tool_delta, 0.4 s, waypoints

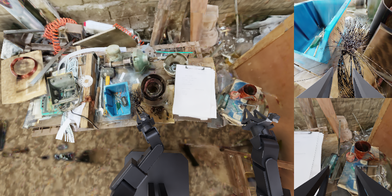R 508 650 100, 13 43 90, 99 0 -15, 44. L -41 808 108, -41 48 77, 89 2 46, 34. Camera 885, 0 97 25, 100 0 0

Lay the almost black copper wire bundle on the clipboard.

R500499500500500500501 L507501498499501498466
